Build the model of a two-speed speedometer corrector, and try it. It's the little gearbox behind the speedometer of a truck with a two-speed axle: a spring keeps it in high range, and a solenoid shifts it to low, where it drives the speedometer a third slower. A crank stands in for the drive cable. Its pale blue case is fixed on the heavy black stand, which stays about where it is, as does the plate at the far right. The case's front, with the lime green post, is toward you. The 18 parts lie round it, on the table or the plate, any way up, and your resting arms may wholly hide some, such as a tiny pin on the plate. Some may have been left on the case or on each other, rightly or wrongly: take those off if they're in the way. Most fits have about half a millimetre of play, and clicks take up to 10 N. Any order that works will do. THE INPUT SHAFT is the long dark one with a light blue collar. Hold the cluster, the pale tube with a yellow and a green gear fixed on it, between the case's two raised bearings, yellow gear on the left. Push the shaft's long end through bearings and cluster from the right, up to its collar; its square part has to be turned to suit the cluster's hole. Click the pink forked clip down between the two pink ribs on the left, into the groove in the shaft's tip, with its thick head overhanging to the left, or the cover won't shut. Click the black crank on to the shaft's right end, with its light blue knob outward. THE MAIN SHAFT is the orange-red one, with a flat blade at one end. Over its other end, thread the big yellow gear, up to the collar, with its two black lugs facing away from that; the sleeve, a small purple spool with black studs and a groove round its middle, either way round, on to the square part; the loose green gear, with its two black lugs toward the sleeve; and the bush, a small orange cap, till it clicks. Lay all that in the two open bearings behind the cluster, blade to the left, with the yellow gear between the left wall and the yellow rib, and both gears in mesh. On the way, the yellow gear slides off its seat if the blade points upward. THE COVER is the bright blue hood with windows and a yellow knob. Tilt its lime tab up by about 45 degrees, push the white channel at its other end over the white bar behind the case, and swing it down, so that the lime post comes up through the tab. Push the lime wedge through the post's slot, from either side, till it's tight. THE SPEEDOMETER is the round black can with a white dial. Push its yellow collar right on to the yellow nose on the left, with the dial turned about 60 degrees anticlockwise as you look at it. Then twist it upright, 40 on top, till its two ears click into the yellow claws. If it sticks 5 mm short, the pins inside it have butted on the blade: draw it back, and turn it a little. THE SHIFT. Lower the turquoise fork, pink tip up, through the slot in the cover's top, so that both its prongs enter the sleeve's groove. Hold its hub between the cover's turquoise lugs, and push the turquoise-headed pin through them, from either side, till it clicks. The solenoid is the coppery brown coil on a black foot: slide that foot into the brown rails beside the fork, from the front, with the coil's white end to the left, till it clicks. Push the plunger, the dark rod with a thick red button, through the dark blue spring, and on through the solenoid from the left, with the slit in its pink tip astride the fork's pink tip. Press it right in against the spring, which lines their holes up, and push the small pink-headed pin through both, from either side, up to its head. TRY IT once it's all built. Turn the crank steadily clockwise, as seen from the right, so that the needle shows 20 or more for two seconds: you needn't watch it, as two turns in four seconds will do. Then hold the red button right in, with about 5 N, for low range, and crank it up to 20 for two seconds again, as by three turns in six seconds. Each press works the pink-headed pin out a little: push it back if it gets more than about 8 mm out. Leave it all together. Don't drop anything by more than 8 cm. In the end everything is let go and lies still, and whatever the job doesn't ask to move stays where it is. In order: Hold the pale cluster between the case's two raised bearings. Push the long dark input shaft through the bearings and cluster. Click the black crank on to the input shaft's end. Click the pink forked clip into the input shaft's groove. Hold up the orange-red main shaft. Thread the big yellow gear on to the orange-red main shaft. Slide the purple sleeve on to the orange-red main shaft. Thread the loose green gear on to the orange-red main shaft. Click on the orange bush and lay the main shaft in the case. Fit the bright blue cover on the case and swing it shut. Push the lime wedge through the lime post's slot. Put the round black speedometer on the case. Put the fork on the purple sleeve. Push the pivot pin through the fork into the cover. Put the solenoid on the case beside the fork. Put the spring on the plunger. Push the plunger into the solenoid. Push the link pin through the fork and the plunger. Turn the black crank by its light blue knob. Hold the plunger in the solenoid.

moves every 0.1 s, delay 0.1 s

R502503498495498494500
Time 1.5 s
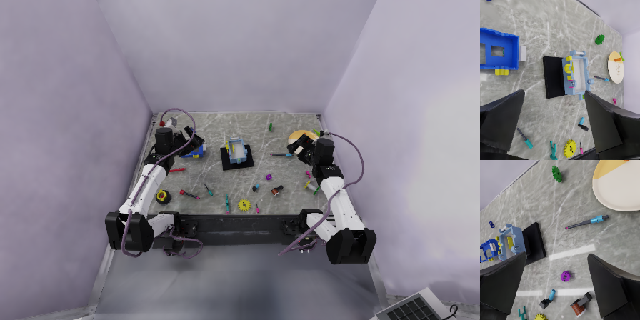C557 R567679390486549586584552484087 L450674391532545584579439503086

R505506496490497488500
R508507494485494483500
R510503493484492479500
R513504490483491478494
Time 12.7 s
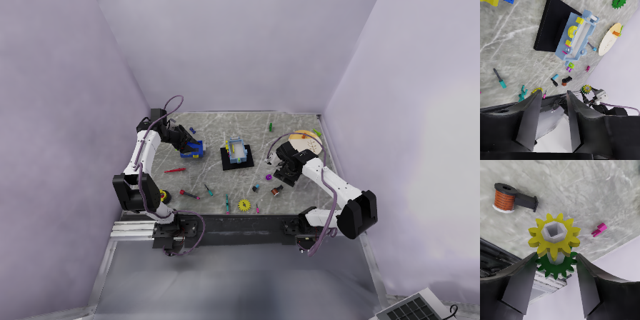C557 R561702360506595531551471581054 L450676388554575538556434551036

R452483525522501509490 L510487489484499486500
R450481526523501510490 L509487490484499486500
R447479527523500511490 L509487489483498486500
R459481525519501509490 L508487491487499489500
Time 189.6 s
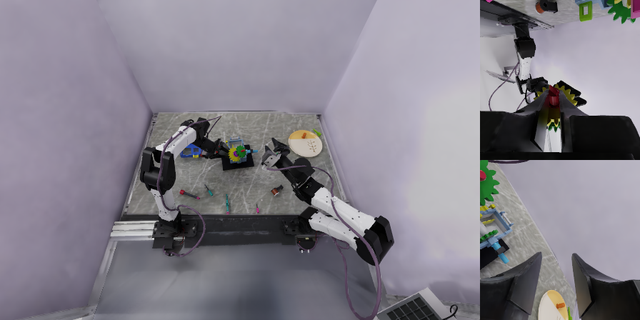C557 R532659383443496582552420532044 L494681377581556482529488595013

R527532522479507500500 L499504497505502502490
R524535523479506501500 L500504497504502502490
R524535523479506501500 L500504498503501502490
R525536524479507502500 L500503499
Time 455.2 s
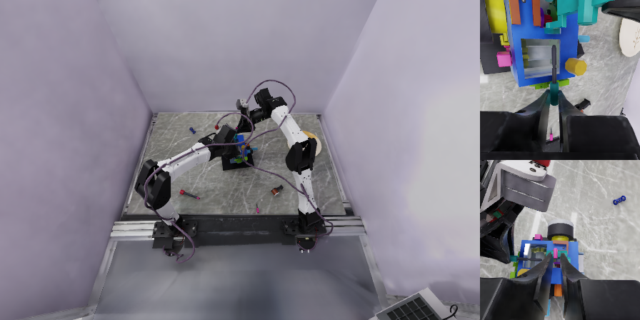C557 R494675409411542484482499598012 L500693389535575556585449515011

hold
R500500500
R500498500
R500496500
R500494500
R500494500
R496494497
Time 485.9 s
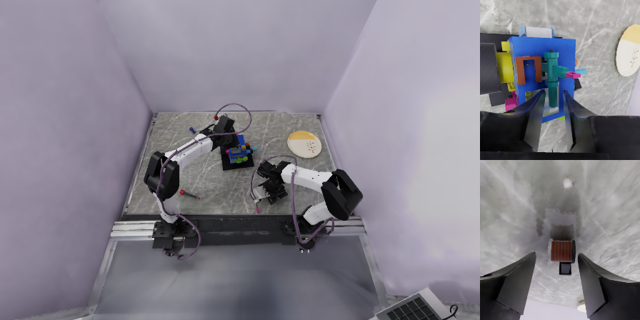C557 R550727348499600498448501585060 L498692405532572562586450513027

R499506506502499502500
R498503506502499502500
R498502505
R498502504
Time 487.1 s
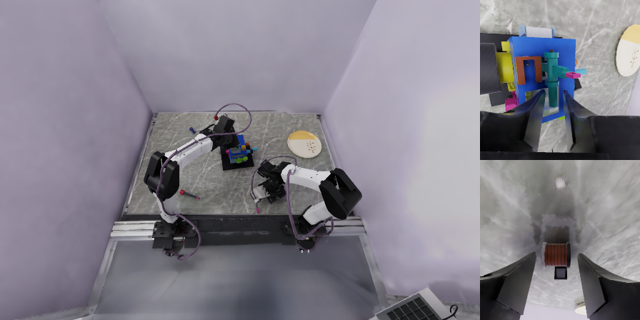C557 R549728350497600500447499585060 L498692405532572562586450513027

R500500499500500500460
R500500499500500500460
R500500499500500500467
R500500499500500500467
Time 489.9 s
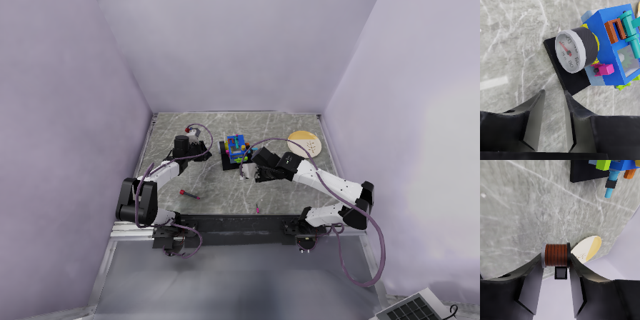C557 R531684362484585550490448585034 L459703395549548573586459469027

R467457532520520523490 L494471520550518505500
R466457532521520525490 L495475519549518507500
R465457533520520526490 L497476517548517508500
R464457533520520527490 L498473515549516509500
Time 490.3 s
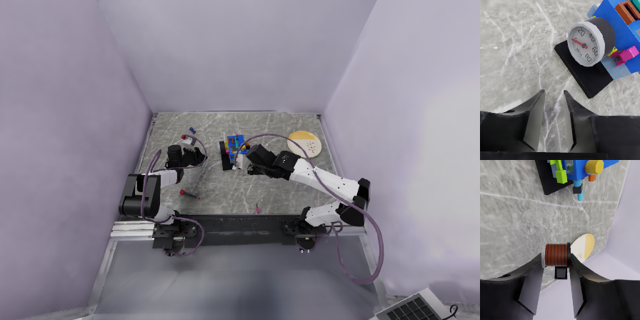C557 R523678368480575563511438577034 L453710396554533577584473453027

R464459533520519529490 L502464514543513507500
R465460533520519530490 L506456513537511505500
R466462532519518531490 L509449512532509503500
R466465531519518531490 L509453511527508502500
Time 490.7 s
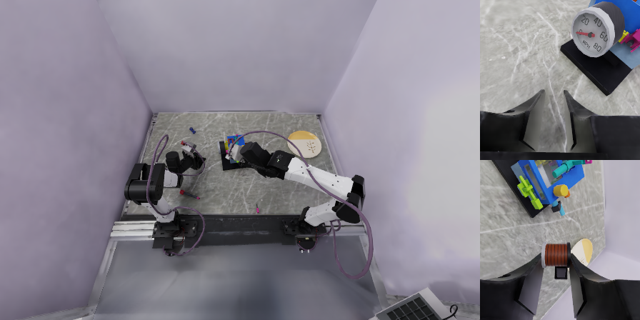C557 R515673375477562575533433566034 L452711397557522579582487444027

R466469530518518532490 L508460508522507501500
R467471529517517532490 L508464506519507501500
R470476528516517533490 L507468506517506500500
R472480528515516533490 L505471506515504500500
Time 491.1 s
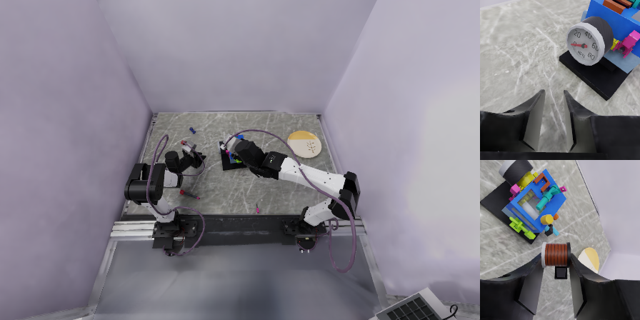C557 R506670382474548584555436554034 L453708398561517578579492440027

R473483527515516534490 L503474507514502500500
R474483527515515534490 L501479507511500500500
R475484527515515535490 L500483506508500500500
R477485527515515536490 L499489505505499500500
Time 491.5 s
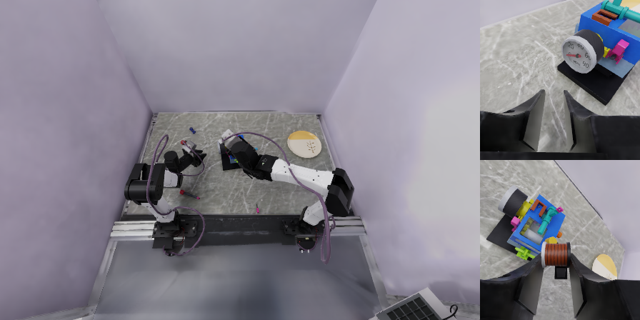C557 R499672388475536590573446542034 L454703399562510578578498437027

R479487526514514537490 L499493504503499500500
R480489525514514537490 L499495503
R482491523513513538490 L499497503
R483493523513512538490 L498498503
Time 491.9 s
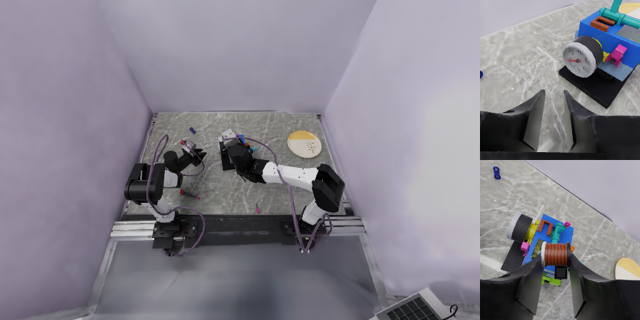C557 R492677394477522595589465530034 L454702399562508578578499437027

R487494521512511537490 L499499502
R490493520511510535490 L499499502
R493489517510509531490
R496486515509508526490
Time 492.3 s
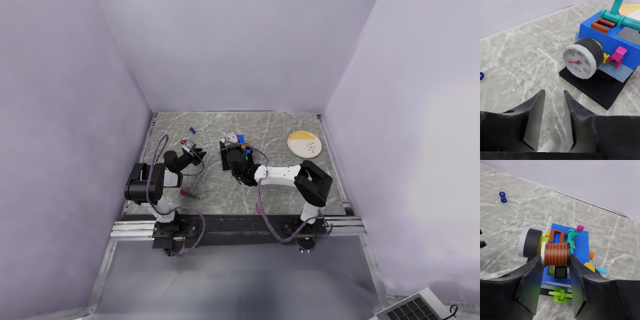C557 R488682398479513597596484523034 L454701400562507578578500437027

R498485513508507521490
R500487512507506518490
R501489511506505515490
R502492510505504512490
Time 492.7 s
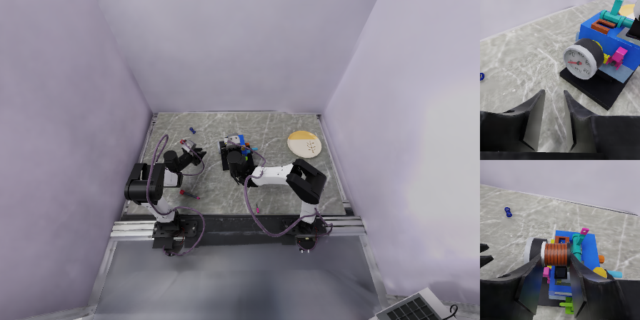C557 R487682399480508598598492520034 L454701400562507578578500437027

R502493510504504510490
R502493510504503509490
R501492508504503508490
R501490507504503508490
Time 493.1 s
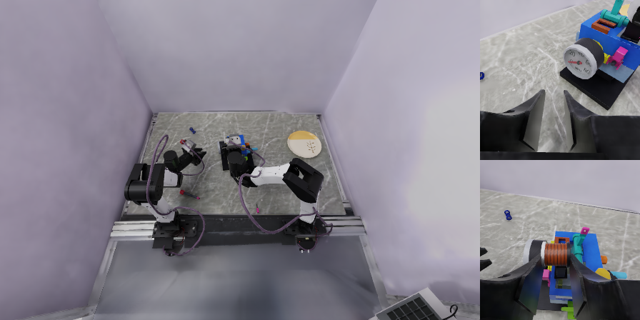C557 R487684401481507598598495519034 L454701400562508578578500438027

R501489505503502507490
R501489505503502507490
R501489505503502506490
R501489505503502506490
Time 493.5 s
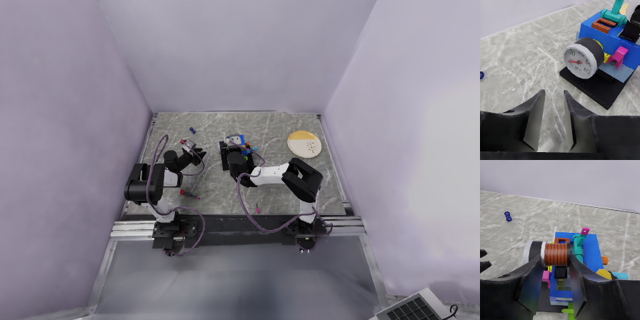C557 R487684401481506598598496519034 L454702400562508578578499438027

R501490505503502506490
R501492504502502505490
R500494502501502503490
R500496501
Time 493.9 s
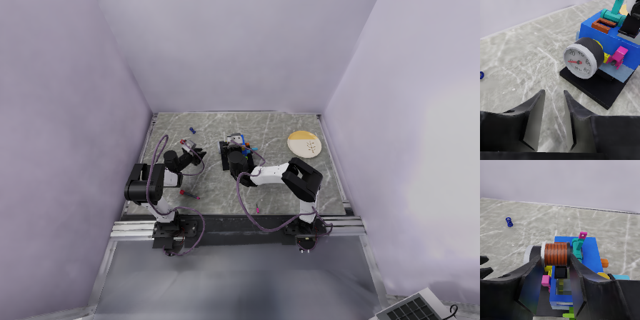C557 R487682402483503598598500517034 L454702400562508578578499438027

R499497501
R498497501
R498497500
R498497500
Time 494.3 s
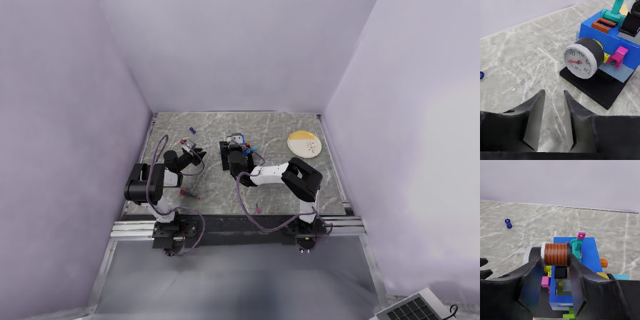C557 R488681402484503599599500516034 L454702400562508578578499438027

hold
hold
hold
hold
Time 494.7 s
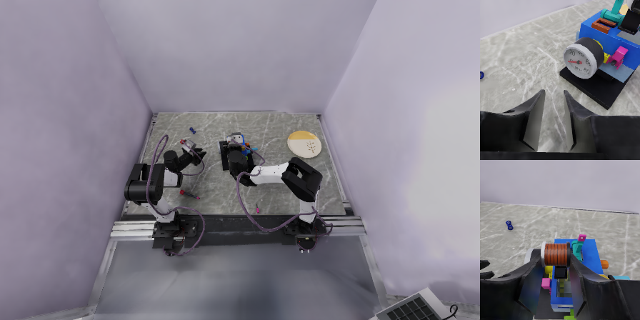C557 R487681402484503599599501516034 L454702400562508578578499438027

hold
R500504500
R500506501
R500508502
R501511504500501499490
R500509506
R500505509
R501500508
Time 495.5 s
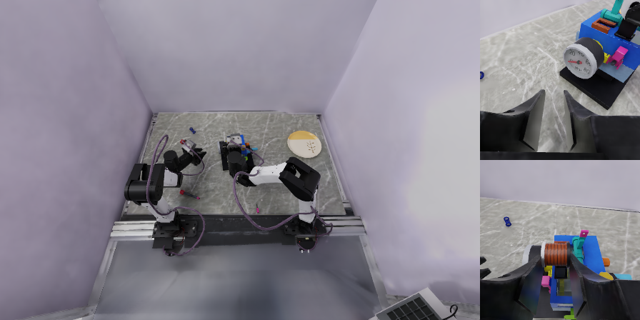C557 R487684403484504599599499516034 L454702400562508578578499438027

R502500506
R501500504
R500500502
R500500502
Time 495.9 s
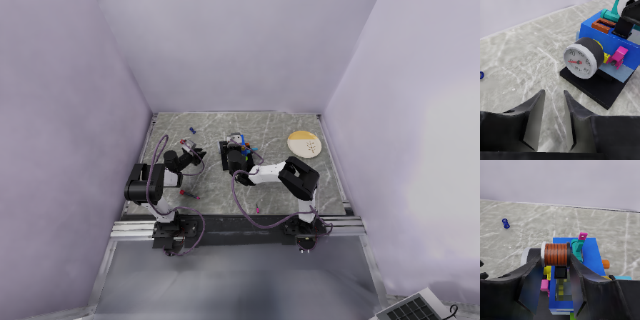C557 R487684404485504599599500515034 L454702400562508578578499438027

R500500502
R500500502
hold
hold
hold
